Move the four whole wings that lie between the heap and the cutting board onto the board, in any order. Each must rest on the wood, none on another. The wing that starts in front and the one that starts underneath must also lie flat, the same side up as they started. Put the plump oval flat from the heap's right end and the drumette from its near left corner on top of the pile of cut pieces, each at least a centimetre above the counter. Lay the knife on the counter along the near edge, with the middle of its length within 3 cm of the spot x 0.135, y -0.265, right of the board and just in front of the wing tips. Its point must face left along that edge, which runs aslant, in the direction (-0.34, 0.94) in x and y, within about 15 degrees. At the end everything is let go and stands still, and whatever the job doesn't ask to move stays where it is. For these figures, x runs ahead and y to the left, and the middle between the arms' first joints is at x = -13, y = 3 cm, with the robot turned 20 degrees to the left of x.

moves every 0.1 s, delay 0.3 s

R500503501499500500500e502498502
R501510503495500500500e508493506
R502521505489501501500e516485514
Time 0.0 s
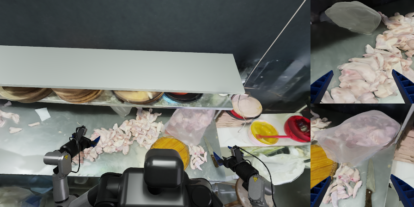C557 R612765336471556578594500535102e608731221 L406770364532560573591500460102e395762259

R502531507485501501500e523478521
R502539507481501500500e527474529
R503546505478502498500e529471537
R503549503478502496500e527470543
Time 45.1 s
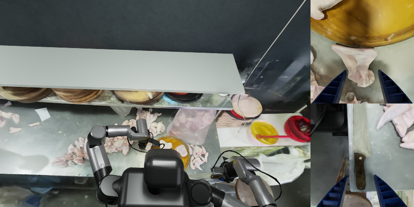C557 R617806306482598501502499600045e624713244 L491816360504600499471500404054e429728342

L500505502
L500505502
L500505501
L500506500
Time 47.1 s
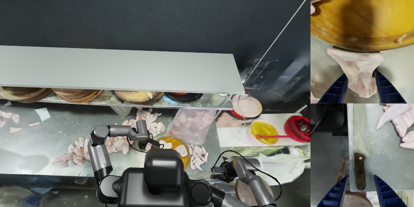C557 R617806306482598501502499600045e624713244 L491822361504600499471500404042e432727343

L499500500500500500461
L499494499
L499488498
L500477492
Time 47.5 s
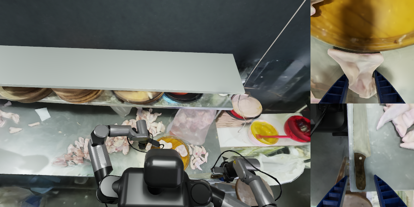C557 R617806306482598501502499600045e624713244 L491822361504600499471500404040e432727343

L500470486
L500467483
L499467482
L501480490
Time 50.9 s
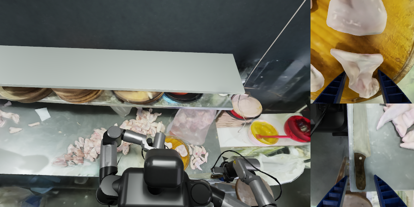C557 R617806306482598501502499600045e624713244 L518816335507600497471500404054e450736345

L499478501
L499469501e500460499
L499464502e500453498
L497464504
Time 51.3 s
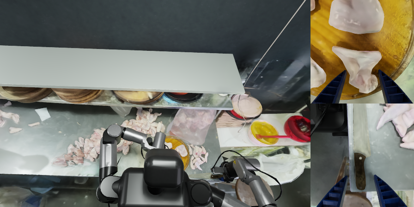C557 R617806306482598501502499600045e624713244 L518814335507600498471500404055e450731346

L499479501
L502492500
hold
hold
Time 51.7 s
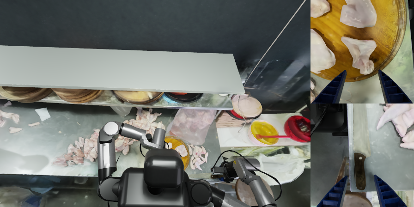C557 R617806306482598501502499600045e624713244 L516800336507600498471500404055e449717345

hold
L502499502500498500500e501499500
L507500511501492498500e501503501
L514501522503484496500e502509501
L518502532503477494500e502515502
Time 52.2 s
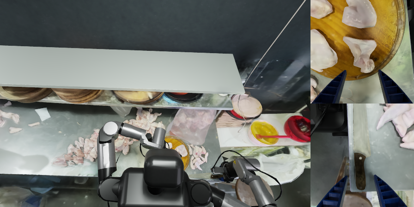C557 R617806306482598501502499600045e624713244 L517799336507600498471500404055e449716345

L520502540503472493500e503519502
L518503548503466492500e503522502
L514505552502462492500e503525501
L507507554502460492500e503526500
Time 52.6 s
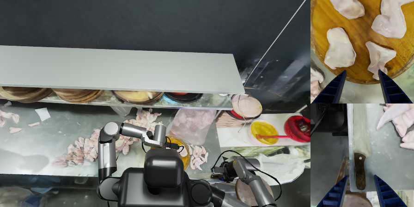C557 R617806306482598501502499600045e624713244 L522799347512599506498506400055e450720345

L500510553501459492500e502526499
L493513550500460492500e501526498
L487515544500462494500e501524498
L484516537500466495500e502521497
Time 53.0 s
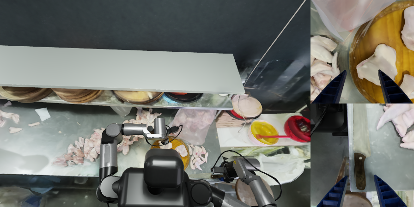C557 R617806306482598501502499600045e624713244 L526800369517597519552508415055e451730346

L484515529499471496500e501518497
L485513520499478497500e501514498
L491509511499488498500e500508498
L497505503499496499500e500503499
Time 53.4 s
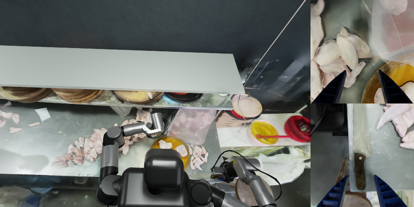C557 R617806306482598501502499600045e624713244 L521806387512595528588502453055e452738345

hold
hold
hold
hold
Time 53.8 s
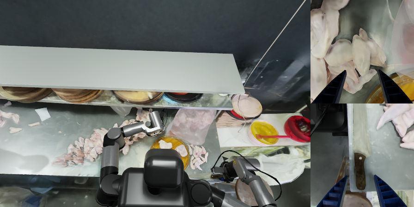C557 R617806306482598501502499600045e624713244 L517809391510595529595500467055e452742344

hold
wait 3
L500504501500500500489
L500507503500500500489
L500509503500500501493
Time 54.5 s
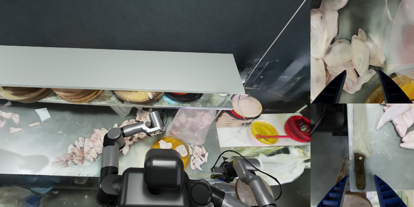C557 R617806306482598501502499600045e624713244 L518809391510595529595500467055e452742344

L500508503e502493501
L500507502e501491502
L498503505
L499503504
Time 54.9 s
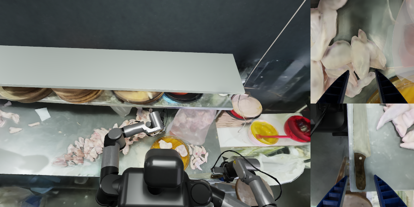C557 R617806306482598501502499600045e624713244 L518812392510595528595499468045e453742344

L500503503
L500504503
L500504503
L500505502e500494501
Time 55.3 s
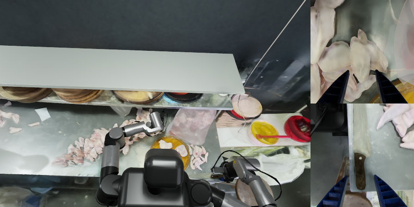C557 R617806306482598501502499600045e624713244 L518814393510595529595500468045e454741344

L500505502e500494501
L498502504
L499503504
L500503503
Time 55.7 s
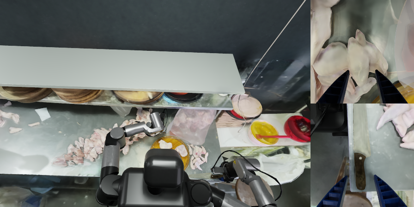C557 R617806306482598501502499600045e624713244 L519816393510595528595499467045e455741344

L500504502501501500500
L500504502
L499503500
L499501500
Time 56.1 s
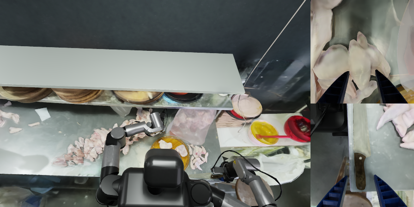C557 R617806306482598501502499600045e624713244 L519817394510595529595500468045e455740344

hold
hold
L499501500500500500460
L499501500500500500460
L499500501500500500469
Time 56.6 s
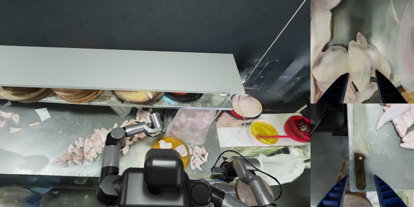C557 R617806306482598501502499600045e624713244 L519818394510595529594500467045e455741344

L499500501500500500470
L499500501500500500471
L499500501500500500471
L499491498
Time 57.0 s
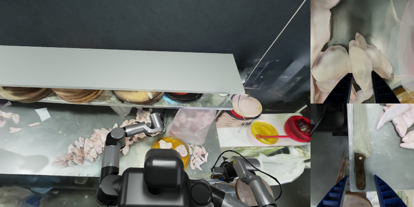C557 R617806306482598501502499600045e624713244 L519818394511595529594500467030e454741344

L498482494
L497468487503504499490
L494459481506507497490
L491457479507508497490
L492458478506509497490e468472498
L493457478506509497490e470470496
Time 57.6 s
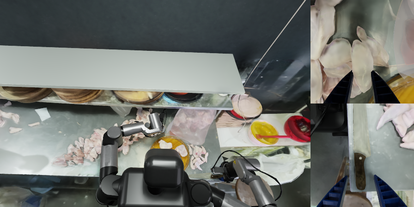C557 R617806306482598501502499600045e624713244 L516811390512595530593500464029e449737345

L491458478507508497490
L496474486505505498490
L500489496502502499490
L502496500
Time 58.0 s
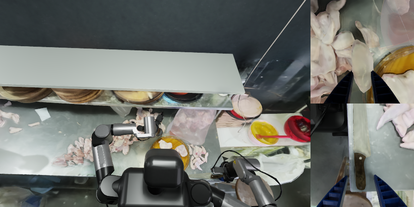C557 R617806306482598501502499600045e624713244 L512795380519591536589500454029e437728344

L502497501
L502497501
L502497500
L502497500
L501498500
hold
